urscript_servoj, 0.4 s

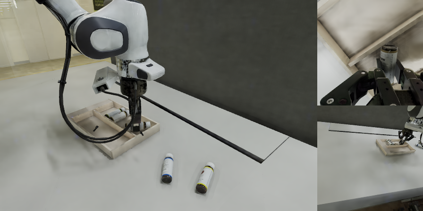R joints -3 50 -2 -97 6 145 19, 655 -56 25, -2 2 -100, 49 87 1, 24. Camera 388 -509 356, 56 70 -45, 77 -63 -2
servoj([-0.0484, 0.8673, -0.0387, -1.6883, 0.1056, 2.5256, 0.3336])
rq_move(187)

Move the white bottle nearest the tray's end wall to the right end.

servoj([-0.0419, 0.8830, -0.0446, -1.6844, 0.0712, 2.5624, 0.3496])
rq_move(255)
